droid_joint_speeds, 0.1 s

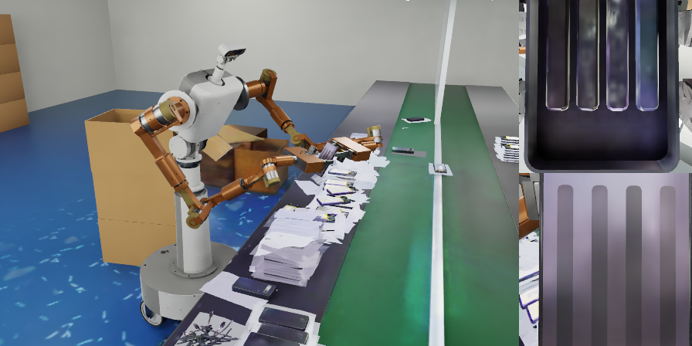R joints 150 -100 -81 -96 54 66 -41, 691 19 318, 44 89 -11, 88 -45 -14, 84. L joints -7 104 -132 -53 -64 116 -120, 714 49 341, -43 -90 9, 89 -43 -14, 64. Base. Camera 1337 -1647 896, -46 82 -34, 87 49 0

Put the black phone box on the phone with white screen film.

[0.00, 0.00, 0.00, 0.00, 0.00, 0.00, 0.00, 0.08, 0.00, 0.00, 0.00, 0.00, 0.00, 0.00, 0.00, 0.45, 0.000, 0.000, 0.00]
